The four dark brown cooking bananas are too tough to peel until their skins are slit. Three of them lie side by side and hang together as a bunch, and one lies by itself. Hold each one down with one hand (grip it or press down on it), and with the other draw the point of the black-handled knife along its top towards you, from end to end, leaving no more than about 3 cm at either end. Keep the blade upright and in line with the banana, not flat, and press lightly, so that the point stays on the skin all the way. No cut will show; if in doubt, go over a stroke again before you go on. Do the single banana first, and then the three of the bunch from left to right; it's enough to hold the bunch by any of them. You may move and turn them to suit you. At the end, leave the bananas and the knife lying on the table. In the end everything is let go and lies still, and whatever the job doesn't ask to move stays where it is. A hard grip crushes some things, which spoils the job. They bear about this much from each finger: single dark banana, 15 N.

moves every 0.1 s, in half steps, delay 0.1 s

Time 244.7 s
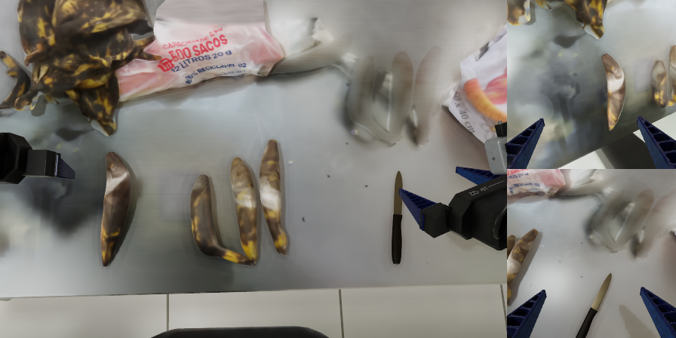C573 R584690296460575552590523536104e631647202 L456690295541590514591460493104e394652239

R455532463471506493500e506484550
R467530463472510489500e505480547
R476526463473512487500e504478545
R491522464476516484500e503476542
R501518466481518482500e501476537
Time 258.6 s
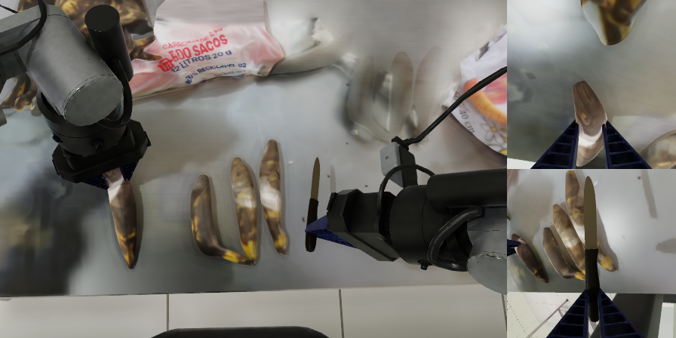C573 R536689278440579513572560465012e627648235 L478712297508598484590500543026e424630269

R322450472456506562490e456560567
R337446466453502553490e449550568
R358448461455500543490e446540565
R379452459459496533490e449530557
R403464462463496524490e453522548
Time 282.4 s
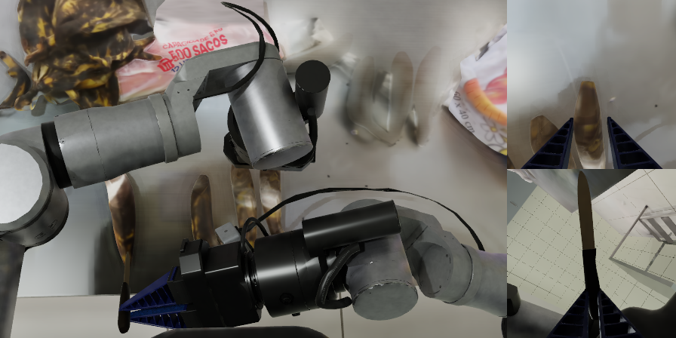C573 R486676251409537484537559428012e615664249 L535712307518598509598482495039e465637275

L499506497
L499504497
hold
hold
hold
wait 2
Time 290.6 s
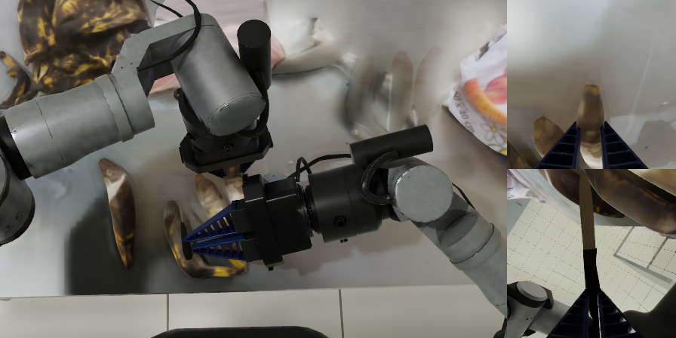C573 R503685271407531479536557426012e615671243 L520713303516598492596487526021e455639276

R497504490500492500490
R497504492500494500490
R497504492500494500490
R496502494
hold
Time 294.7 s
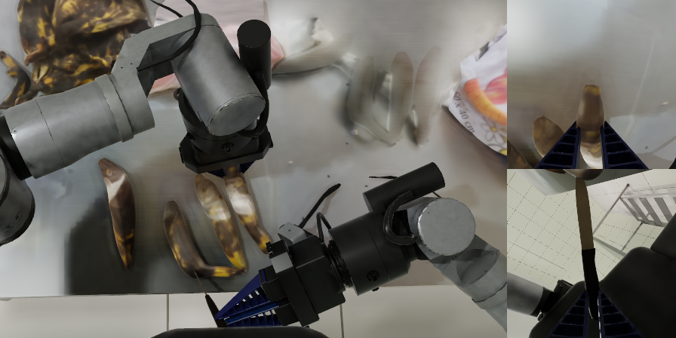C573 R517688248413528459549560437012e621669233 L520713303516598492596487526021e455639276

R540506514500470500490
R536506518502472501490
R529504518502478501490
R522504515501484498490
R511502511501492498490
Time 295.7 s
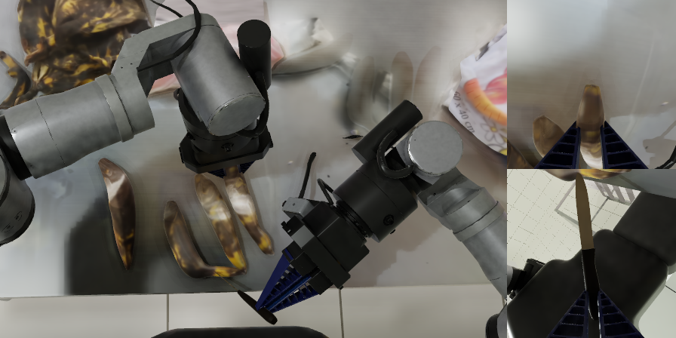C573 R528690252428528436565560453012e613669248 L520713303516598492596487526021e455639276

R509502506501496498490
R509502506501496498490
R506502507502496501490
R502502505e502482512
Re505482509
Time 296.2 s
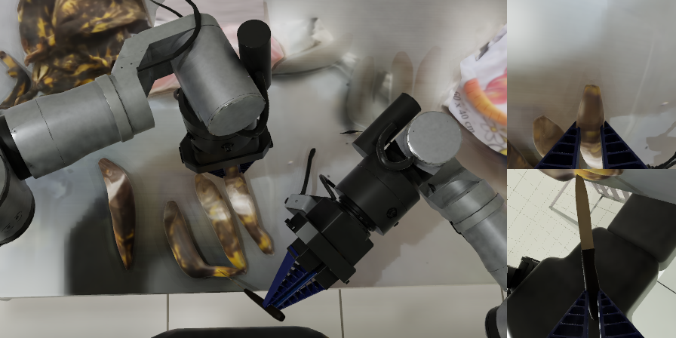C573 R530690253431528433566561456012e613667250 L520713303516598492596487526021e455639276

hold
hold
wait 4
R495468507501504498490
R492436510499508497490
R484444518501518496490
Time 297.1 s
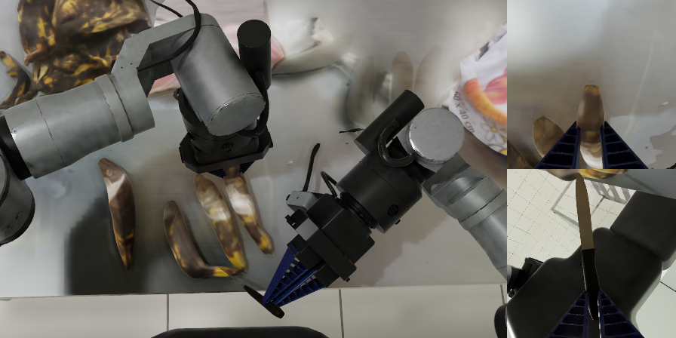C573 R529685254429529436566559453012e615663250 L520713303516598492596487526021e455639276

R476472527500528494490
R474488528498530493490
R474494528498530493490
R472496532498530493490
R473498535498532493490
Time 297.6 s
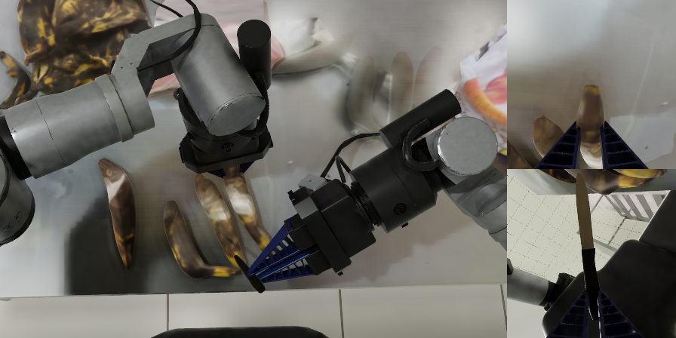C573 R522681264416534458554555436012e620658246 L520713303516598492596487526021e455639276

R471502540500524496490
R473506541499516497490
R474504539498512499490
R482506529
R487508523
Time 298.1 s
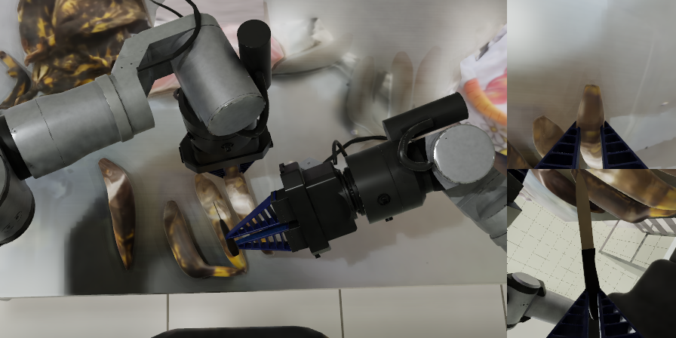C573 R516683274411537472545553428012e620658246 L520713303516598492596487526021e455639276

R491508518
R493506512
R493504508
R493502506
R494502504
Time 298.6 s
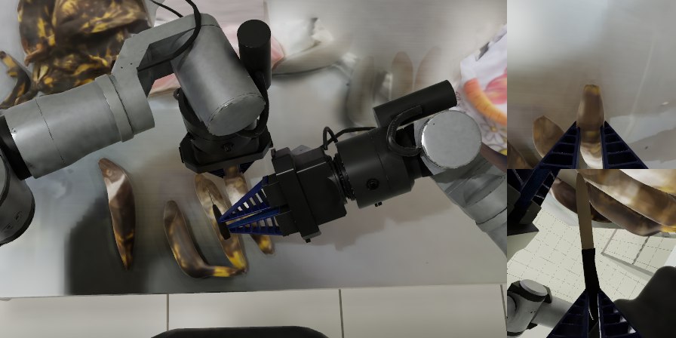C573 R514685279411537472544553428012e617660250 L520713303516598492596487526021e455639276

R497502503
R497502503
R497502503
R496502500
hold
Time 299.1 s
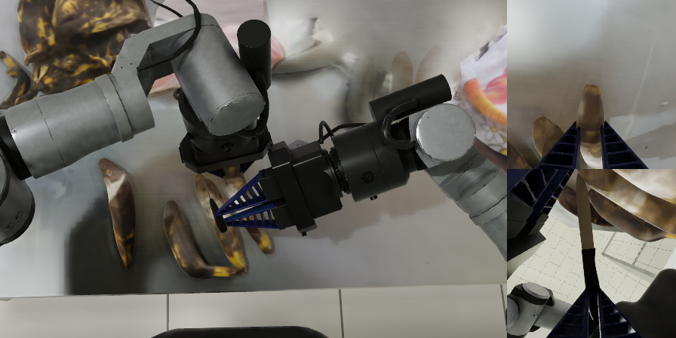C573 R513686281411537472544553428012e615661251 L520713303516598492596487526021e455639276

R500498496
R500498496
R500498496
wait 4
R501504498
R503508499503500499490
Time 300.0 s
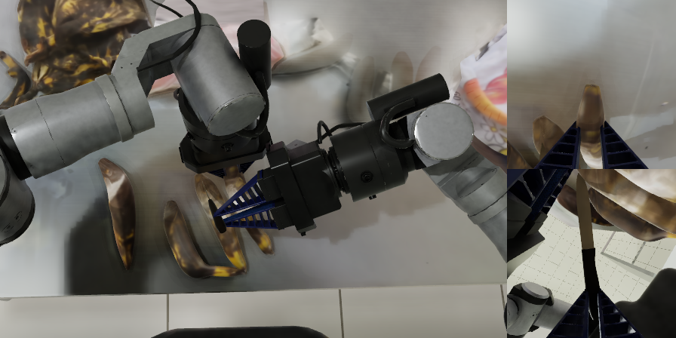C573 R513686280411537472545553428012e615661252 L520713303516598492596487526021e455639276

R503508499
R501508498
R500510500
R500508500
R502506501
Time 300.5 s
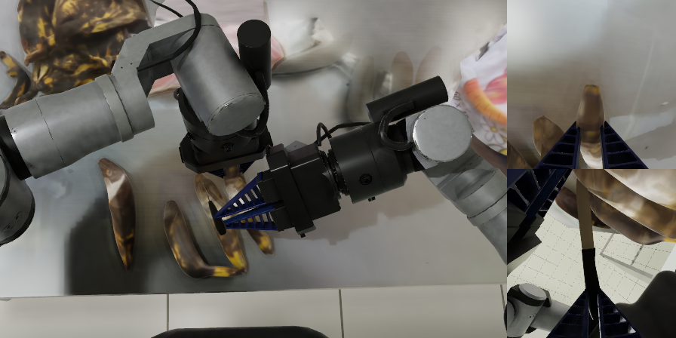C573 R513687280412537472545554429012e616661251 L520713303516598492596487526021e455639276

R502504501
R502504501
R502504501
R502504501
R502504501
hold
R507498492
R513494484
R517494474
R515498472
R514500469
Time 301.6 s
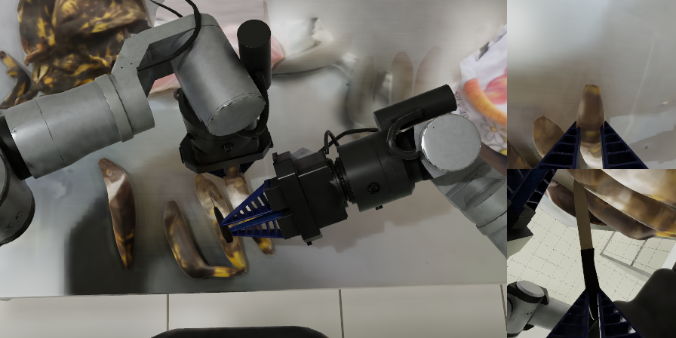C573 R516687276411537473545554428012e618660247 L520713303516598492596487526021e455639276

R514500469
R516500470502498501490
R515502472
R514502471
R514502469
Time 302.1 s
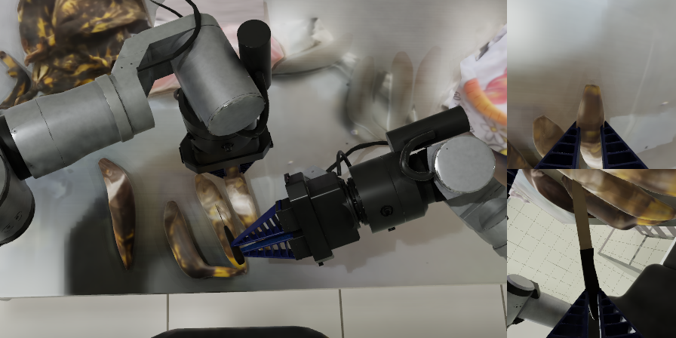C573 R520687270411537472545555429012e623657242 L520713303516598492596487526021e455639276

R514502469
R514504471501498503490
R514504471
R514504471
R514504471
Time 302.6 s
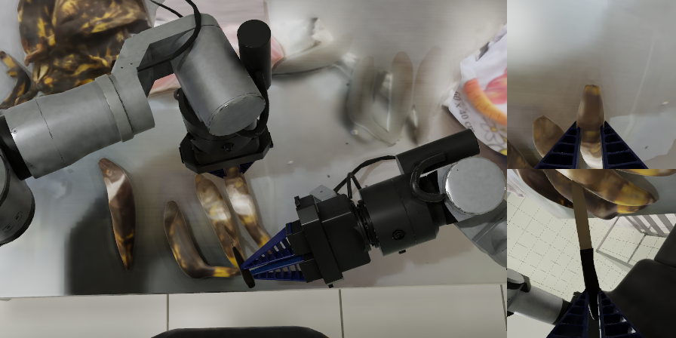C573 R523687263411536472544556430012e626655235 L520713303516598492596487526021e455639276

R514504471
R514504471
R514506471502500501490
R513506473
R511506477
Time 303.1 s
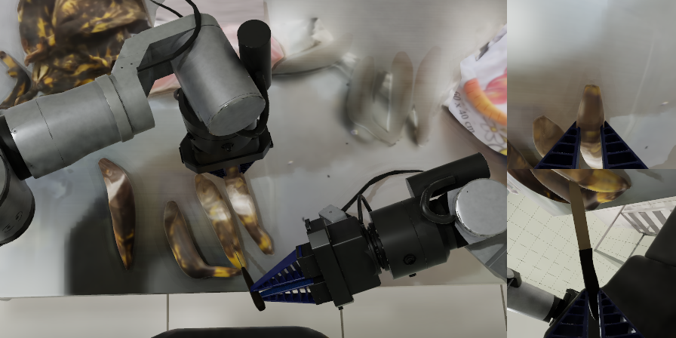C573 R526689256411536472544557430012e629652230 L520713303516598492596487526021e455639276

R509506482
R508506486
R506506490
R506506491
R505506493500498500490
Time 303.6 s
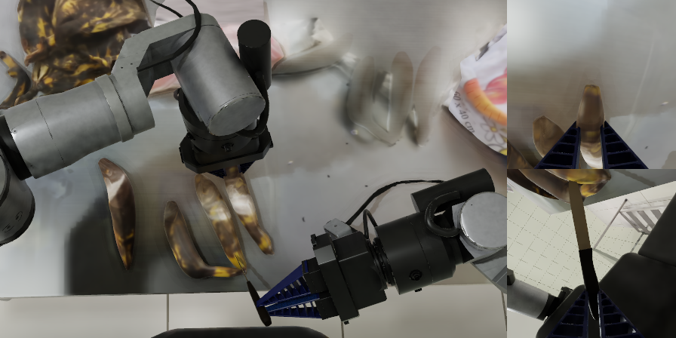C573 R528690252411535472544556430012e630650227 L520713303516598492596487526021e455639276

R507504494
R507506494
R504504495
hold
hold
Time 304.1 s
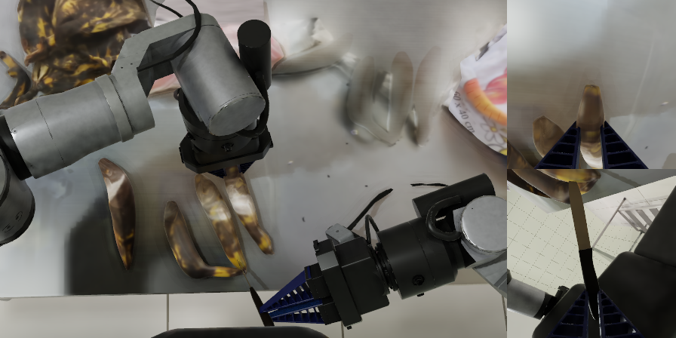C573 R529691251411535471545556430012e630649226 L520713303516598492596487526021e455639276

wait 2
R497466512501502498490
R496432522
R491444544500506496490
R487474561497510492490
R487488559498508493490
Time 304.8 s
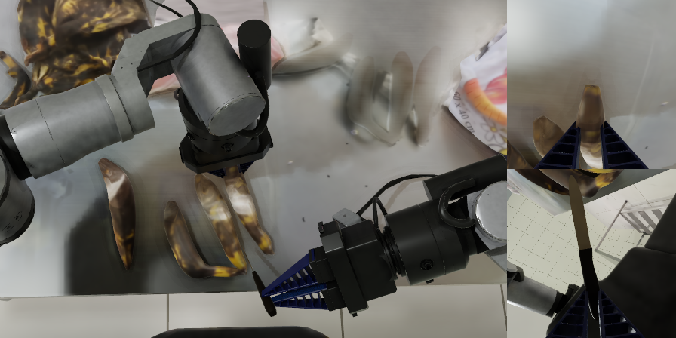C573 R528682259411539475544553427012e630645230 L520713303516598492596487526021e455639276

R487492559498508493490
R485496565497508492490
R485496559496508494490
R484500558497506497490
R483504560497504497490
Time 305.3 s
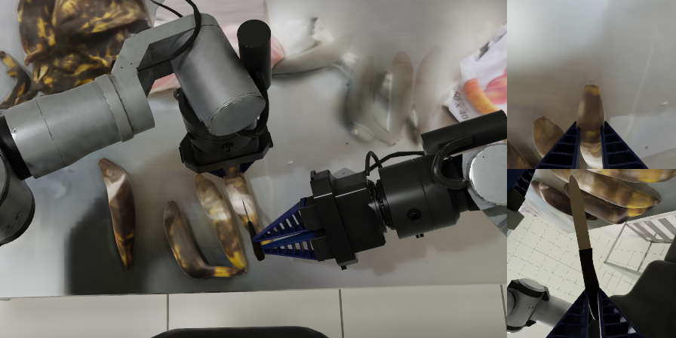C573 R525682275412544481541548423012e626648239 L520713303516598492596487526021e455639276

R482502555497504497490
R490500530
R491504522
R489508522
R489508523
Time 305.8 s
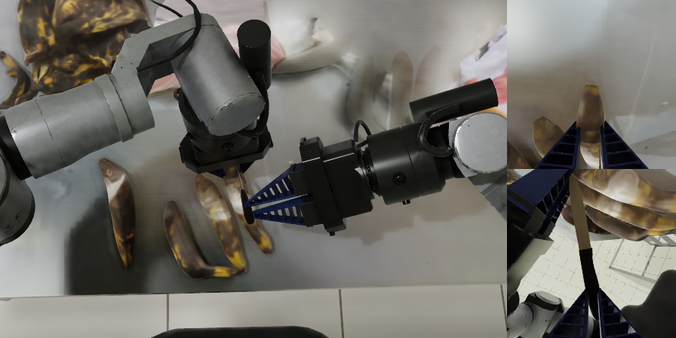C573 R522684285413546482540547421012e622652246 L520713303516598492596487526021e455639276

R491506518
R492504514
R494502510
R494502509
R495500507
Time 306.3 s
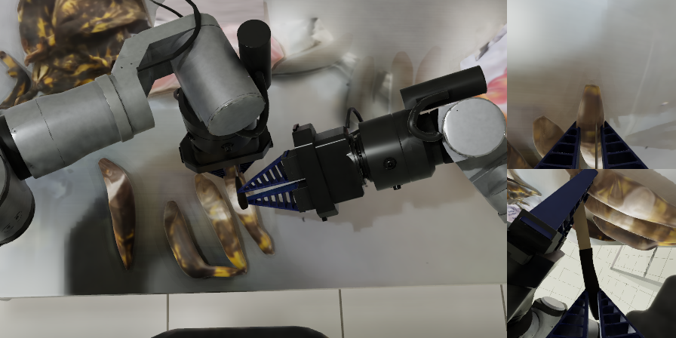C573 R520686289413546482540546421012e619654250 L520713303516598492596487526021e455639276

R495500507
R495500507
R495502507
R497500503
hold
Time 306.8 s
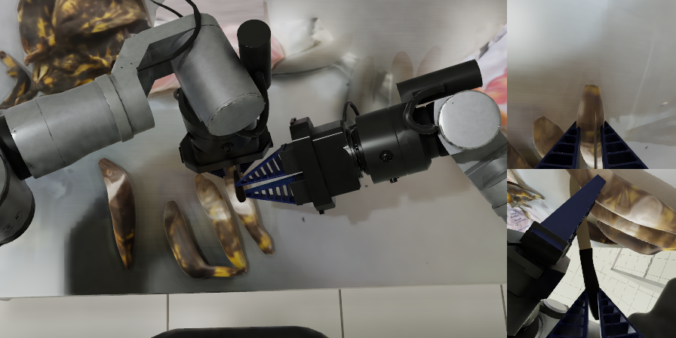C573 R520687291413546482540546421012e617655252 L520713303516598492596487526021e455639276

R497496497
R497496497
R499498497
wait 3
R499504497
R499508497503498499490
R500506500
R500506500
R502508501
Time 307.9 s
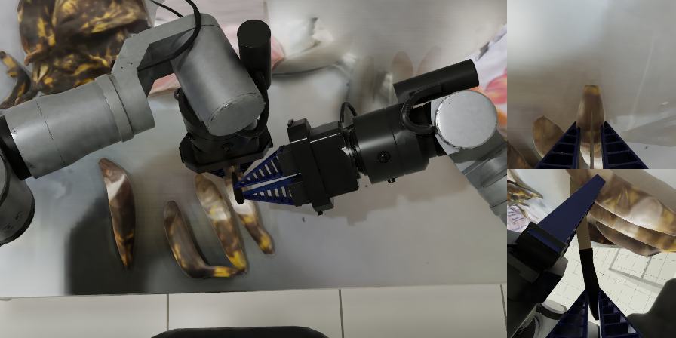C573 R519687290413546481542547422012e617656252 L520713303516598492596487526021e455639276

R502508501
R502506501
R502504501
R502504501
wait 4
R502500490
R504496478502500501490
R507494471
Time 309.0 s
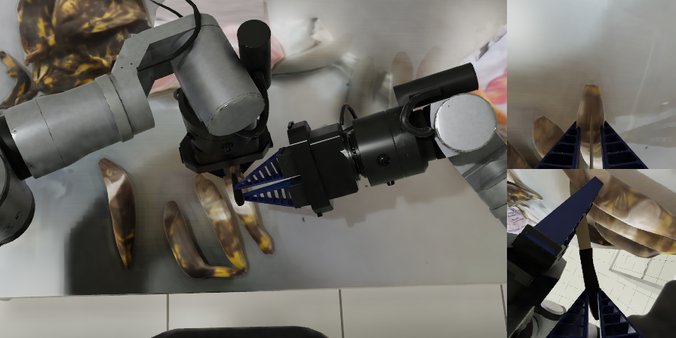C573 R520688289413546482541548422012e618655250 L520713303516598492596487526021e455639276

R506494468
R506496468
R507496466
R509498467499498502490
R509498467
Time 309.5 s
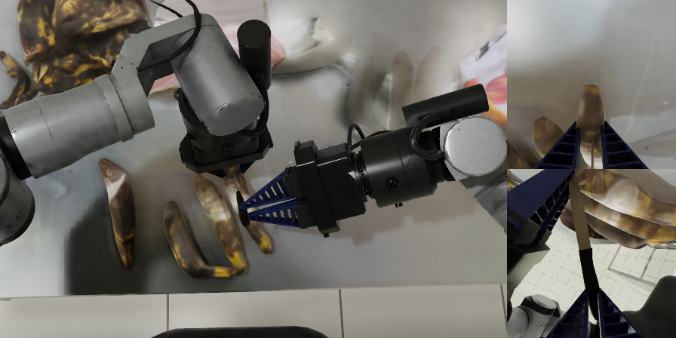C573 R522687282413545482541549423012e622653245 L520713303516598492596487526021e455639276

R509500467
R511502468
R511502468
R512502470502500501490
R512502470
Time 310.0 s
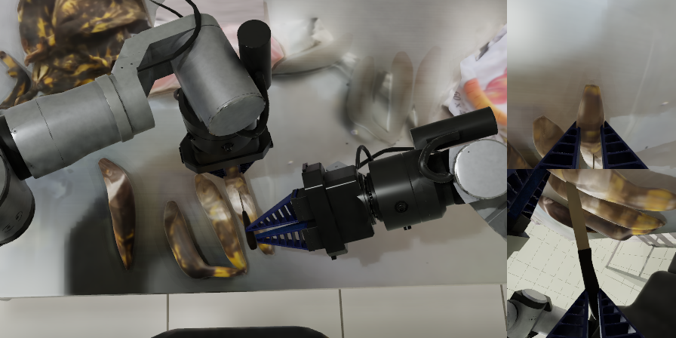C573 R524687275412545483541550423012e626650239 L520713303516598492596487526021e455639276

R512502470
R512502470499498502490
R514504471
R514506471
R513506473
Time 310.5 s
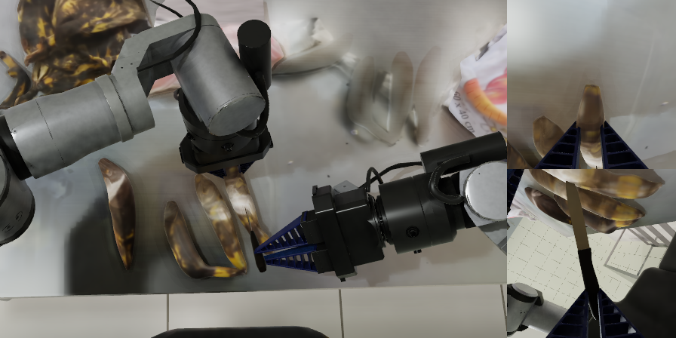C573 R527688268412544482540551424013e629647232 L520713303516598492596487526021e455639276

R513506473
R513508473
R515508472
R517506472500498500490
R515506478
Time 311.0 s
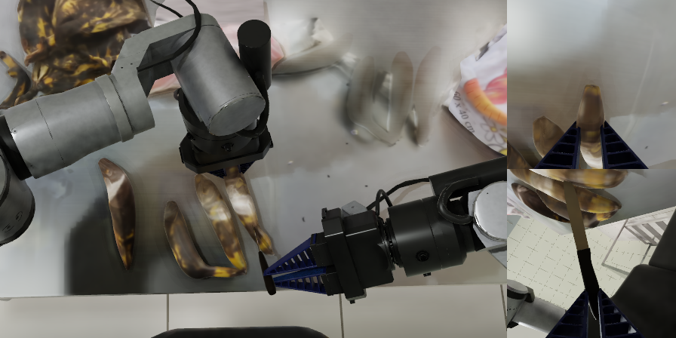C573 R531689261412544482541551424013e631643227 L520713303516598492596487526021e455639276

R514506480
R513504484
R507502492
R505502493
R506504491
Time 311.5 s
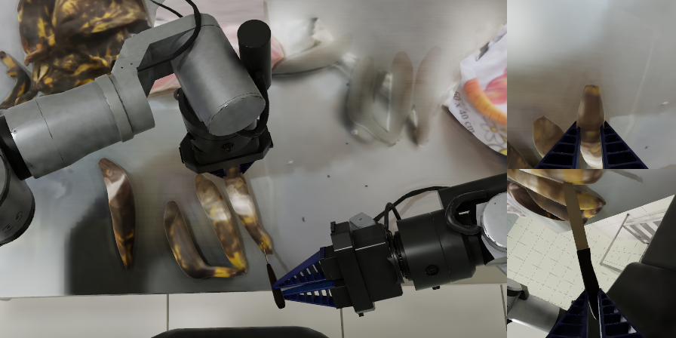C573 R533690258412544482541551424013e632640224 L520713303516598492596487526021e455639276

R507504492
R507504492500500500490
R507504492
R507504492
R503502497
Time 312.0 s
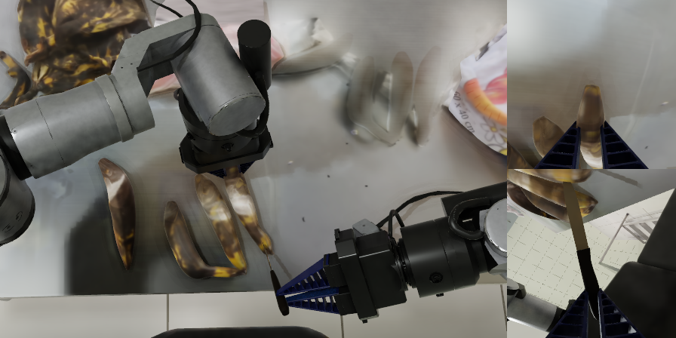C573 R535691256412543481541551424013e632638223 L520713303516598492596487526021e455639276

hold
hold
hold
hold
L500500500500500500516
L500500500500500500516
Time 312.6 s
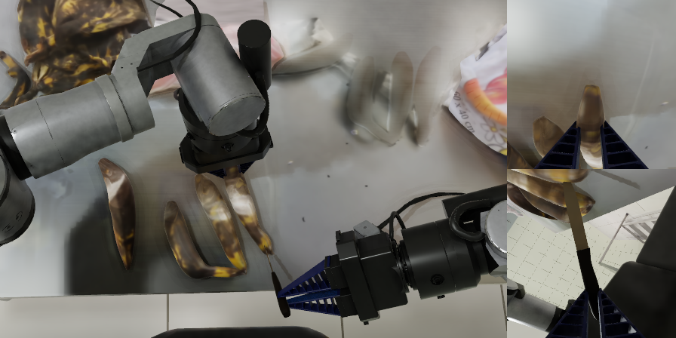C573 R535691256412543481541551424013e632638223 L520713303515598492596487526026e455639276

L501500498500500500511
hold
hold
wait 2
R500478500 L500468500
R500456500 L500434500
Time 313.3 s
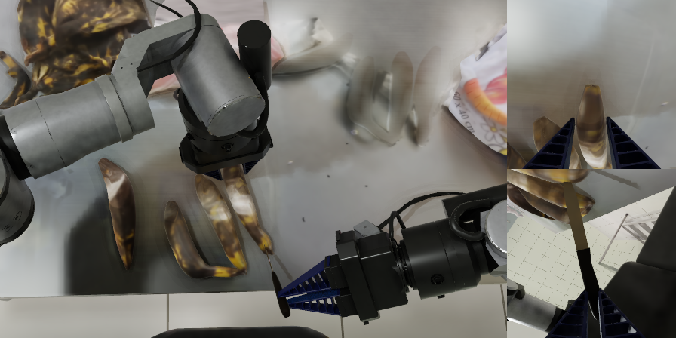C573 R535690256412544482541551424013e632635223 L520711303515598491596488526037e455637276

R499446497 L503414503
R500446496 L502416501
R500446496 L501416503
R500448496e500484483 L501416503
R498468495e505514483 L501450503
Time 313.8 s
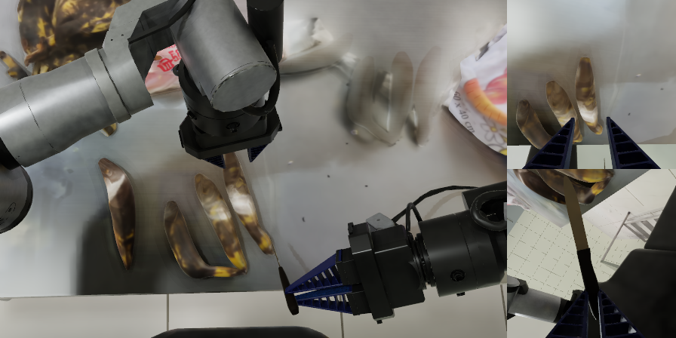C573 R535677256412544482541550424013e631624222 L520690303515598492596487526037e456629276

R499486497 L501482503
R500496496
R499496497
R499496497
R499498497
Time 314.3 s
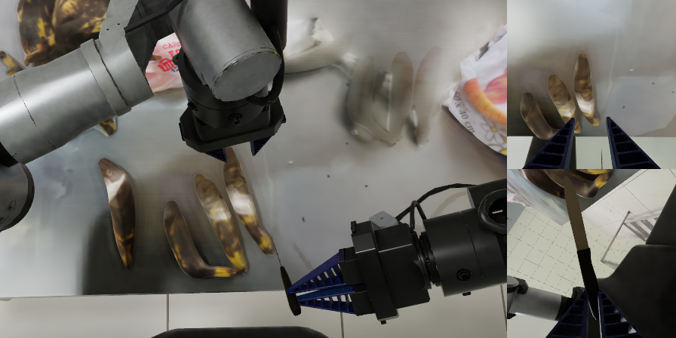C573 R535675256412544482541551424013e631625221 L520688303516598492596487526037e457626275

hold
hold
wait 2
R501502496502498501490e501504498
R506512491510492497490e500506500
R510524487518484492490e501508503
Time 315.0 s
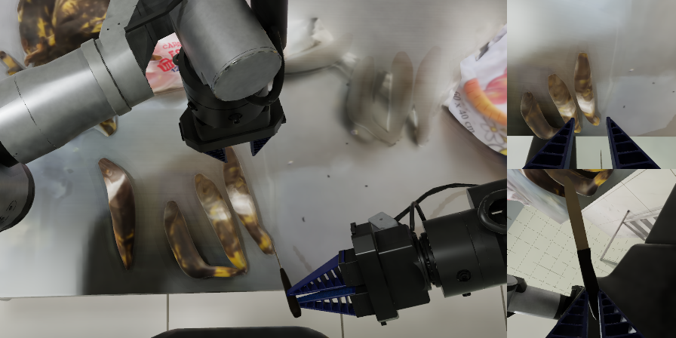C573 R536676255413545481543553427013e631625221 L520688303515598492596487526037e457626275

R516536482527476487490e500510506
R522546483533470483490e501510509
R530554488538466481490e500512511
R538560496544462476490e499514513
R546562509547458473490e500514517
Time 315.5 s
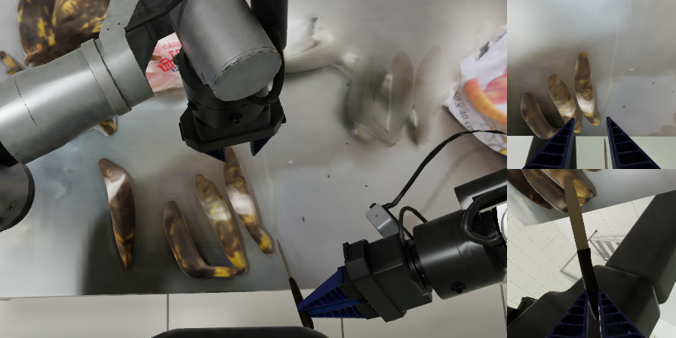C573 R543690252429566476569561461013e631628224 L520688303515598492596487526037e457626275

R551560524550456472490e497514523
R557558542550456470490e497512525
R558550555551456469490e496510526
R557538568549458468490e493508528
R555524578547460467490e493506529
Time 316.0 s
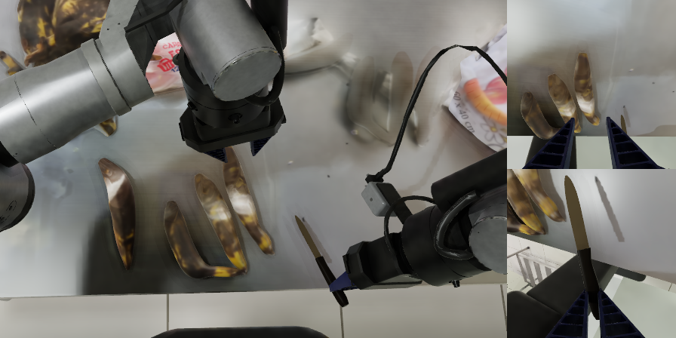C573 R559704265460591490589541519013e630631229 L520688303515598492596487526037e457626275

R550512584545464468490e493504529
R542500583541468471490e492502527
R533492575536474475490e493500523
R524488565530480479490e493498519
R517488550521486485490e494498515
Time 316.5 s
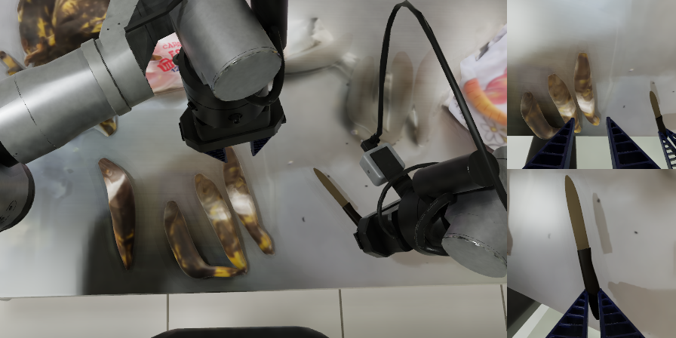C573 R570704285483597517586506550013e629631235 L520688303515598492596487526037e457626275

R509490527513490490490e496500509
R503496510506496496490e499500504
hold
hold
hold
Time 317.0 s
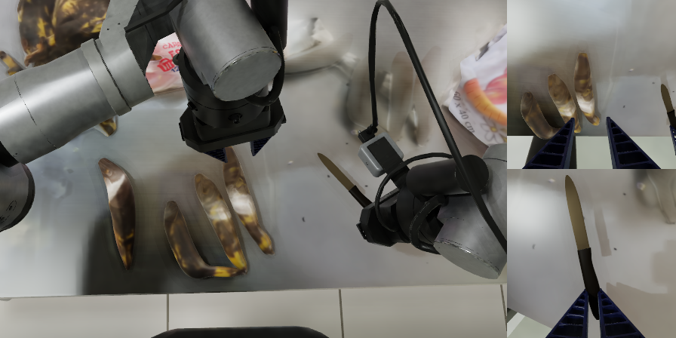C573 R571703289487597522584499554013e628631236 L520688303515598492596487526037e457626275

hold
R499518502
R499532502
R498536495
R498522495
R499518497
R498518499
